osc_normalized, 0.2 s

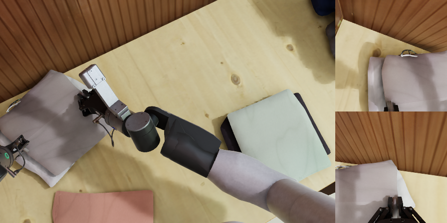R 589 33 68, 79 31 -52, 27 -95 -15, 9. L 533 232 69, 38 -19 -90, 26 -91 30, 11. Camera 109 41 1092, 31 -17 -94, -48 -88 0

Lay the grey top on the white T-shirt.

[-0.001, -0.004, -0.006, 0.000, 0.000, 0.000, 1.00, -0.002, 0.003, -0.008, 0.000, 0.000, 0.000, 1.00]
